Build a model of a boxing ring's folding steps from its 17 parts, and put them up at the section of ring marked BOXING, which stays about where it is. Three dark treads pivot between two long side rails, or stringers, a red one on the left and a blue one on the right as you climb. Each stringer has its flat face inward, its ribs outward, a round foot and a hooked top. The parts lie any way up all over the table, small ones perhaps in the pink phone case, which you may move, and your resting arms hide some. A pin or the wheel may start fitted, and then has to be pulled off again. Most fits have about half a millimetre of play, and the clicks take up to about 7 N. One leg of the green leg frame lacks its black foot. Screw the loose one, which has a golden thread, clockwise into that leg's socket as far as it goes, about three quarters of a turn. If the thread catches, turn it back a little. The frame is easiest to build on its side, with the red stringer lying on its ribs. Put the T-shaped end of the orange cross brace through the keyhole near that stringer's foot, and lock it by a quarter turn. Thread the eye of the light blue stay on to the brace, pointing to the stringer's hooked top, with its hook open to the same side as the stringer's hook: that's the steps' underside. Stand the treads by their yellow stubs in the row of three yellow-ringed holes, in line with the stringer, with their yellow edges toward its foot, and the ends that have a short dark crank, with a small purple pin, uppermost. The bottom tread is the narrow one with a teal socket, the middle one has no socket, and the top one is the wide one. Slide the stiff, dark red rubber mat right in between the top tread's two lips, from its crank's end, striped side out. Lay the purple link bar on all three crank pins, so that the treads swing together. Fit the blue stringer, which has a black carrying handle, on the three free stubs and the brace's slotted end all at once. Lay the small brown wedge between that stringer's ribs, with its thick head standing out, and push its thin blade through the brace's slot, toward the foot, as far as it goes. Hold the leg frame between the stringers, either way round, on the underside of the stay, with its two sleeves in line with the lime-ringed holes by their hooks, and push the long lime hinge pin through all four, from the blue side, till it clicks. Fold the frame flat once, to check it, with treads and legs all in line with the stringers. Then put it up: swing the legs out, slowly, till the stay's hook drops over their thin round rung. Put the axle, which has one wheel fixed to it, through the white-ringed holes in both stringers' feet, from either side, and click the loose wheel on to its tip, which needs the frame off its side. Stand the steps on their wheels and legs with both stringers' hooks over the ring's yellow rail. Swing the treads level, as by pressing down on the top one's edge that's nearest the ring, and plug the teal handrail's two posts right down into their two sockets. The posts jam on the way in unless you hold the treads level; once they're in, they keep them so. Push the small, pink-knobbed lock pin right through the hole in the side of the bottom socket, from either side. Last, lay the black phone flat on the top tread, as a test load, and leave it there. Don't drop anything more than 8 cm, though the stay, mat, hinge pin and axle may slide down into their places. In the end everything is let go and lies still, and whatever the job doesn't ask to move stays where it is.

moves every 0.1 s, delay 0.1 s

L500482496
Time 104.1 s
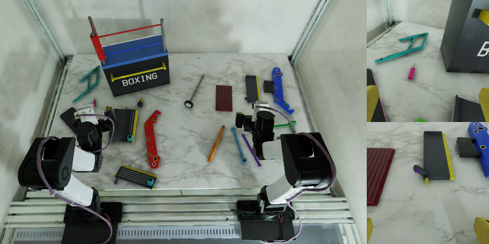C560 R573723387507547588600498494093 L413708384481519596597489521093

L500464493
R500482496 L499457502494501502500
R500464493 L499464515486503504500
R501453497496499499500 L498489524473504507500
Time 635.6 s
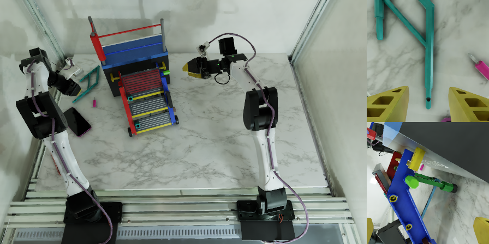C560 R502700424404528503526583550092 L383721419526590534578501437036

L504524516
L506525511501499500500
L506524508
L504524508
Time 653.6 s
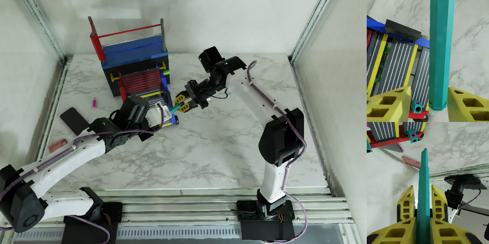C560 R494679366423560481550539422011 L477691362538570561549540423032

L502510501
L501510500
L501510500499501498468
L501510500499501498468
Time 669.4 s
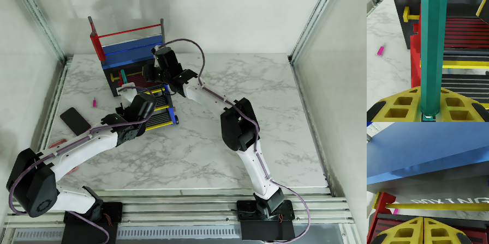C560 R462691418436549559576552539000 L453688379475550583596499529010

R500502498 L503501503
R500502498 L502500503502500499490
R500502498 L500501502501500499490
R500502498 L500504501500500500490
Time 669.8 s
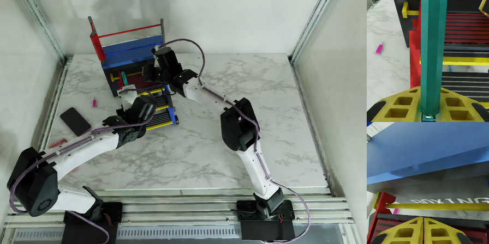C560 R462691418436549559576552539000 L453690379475550583596499529010

R500502498 L500504500
R500502498 L501502500
R500502498 L501501500
R500502498
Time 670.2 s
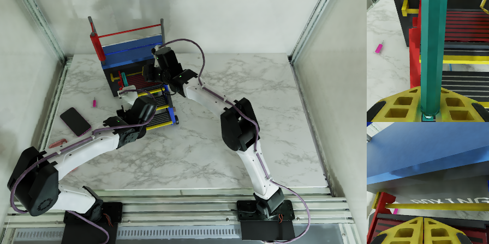C560 R462691418436549560576552539000 L453691379475550583596499530010

R500502498
R500502498
R500502498
R500502498
R500502498
R500502498
R499502498
R499502498
R499502498
R499502498
R499502498 L500501500500500500535
R499502498 L500501500500500500535
R499502498 L500501500499500500525
R499502498
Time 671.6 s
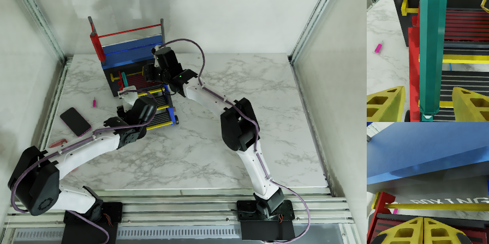C560 R462691418436549560576552538000 L453692379475549583596499530043

R499502498 L500498500
R499502498 L500498500
R499502498 L500498499
R499502498 L500498500
R499502498 L500498500
R499502498 L500498500
R499502498 L500498500
R499502498 L500497500
R499502498 L500497500
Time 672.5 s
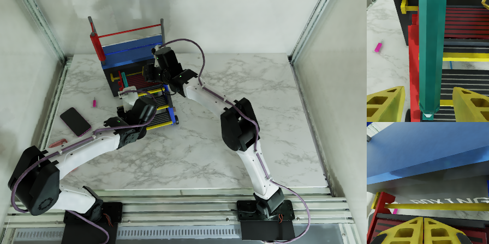C560 R462691418436549560576552538000 L453692379475550583596500529043

R499502498 L500496501
R499502498 L500497500
R499502498 L500498500
R499502498
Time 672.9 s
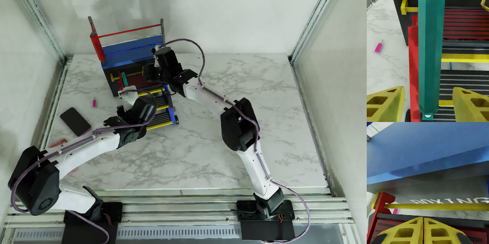C560 R462691418436549560576552538000 L453692379475550583596500529043

R499502498
R499502498
R501503495498498498500 L497499491499498502500
R503504491496498497500 L493499483498497503500
R494497468498480494500 L490497477497495504500
R485490444500461492500 L489492474499494504500
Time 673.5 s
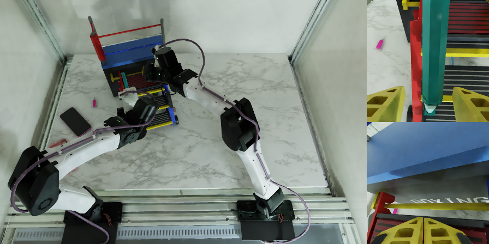C560 R462691418436549559576552539000 L453693377474553581595501530043

R505472441508450493500 L498479480504497502500
R525453444515444497500 L508469486509500500500
R547440451527446502500 L514470485509511500500
R559427459538450509500 L516476481508520501500
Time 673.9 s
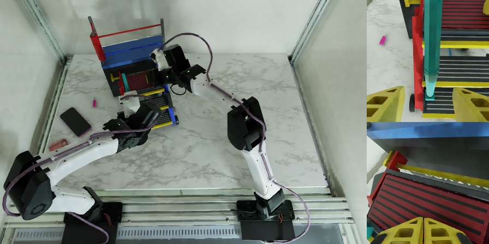C560 R465692409426556538565544562000 L455690372475553581596501529043

R555422459550454515500 L490506481498523508492
R543416456560455520500 L469539483489524515492
R526422453567456524500 L454557500479519518495
R514427454573457528500 L452558515474516517500
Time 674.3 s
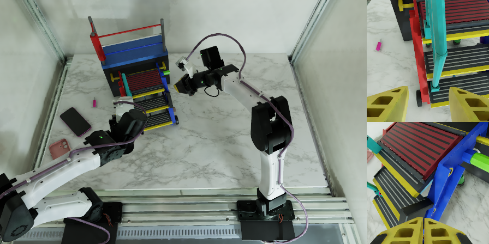C560 R493694398416553516535529589000 L449689365488553584599505512036

R505449460567461529500 L457547532474514509500
R500467465560465528500 L460545538474513504500
R495490484542475523500 L463534548479512495500
R491507497526482517500 L465523554485511489500
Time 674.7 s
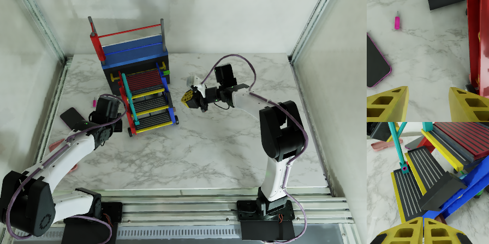C560 R499700385407536504505501600000 L428706374482575564598516508036

R488495505520487514500 L461521558490507486500
R490480504519490513500 L457524558493504486500
R491457503522491514500 L457527550495501489500
R491448503523492514500 L458527543496498493500
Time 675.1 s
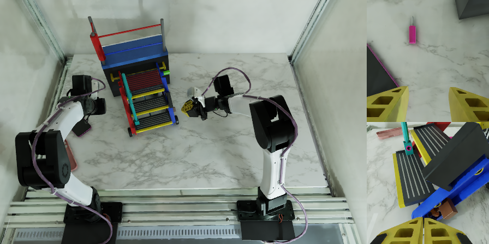C560 R498713385406534498499501600000 L410714392489585552599506512036

R491450502522492514500 L477518526498500496500
R491450502521492513500 L493509515500503497500
R492453502520493512500 L503504505501505498500
R493457503518494511500 L505502504501505499500
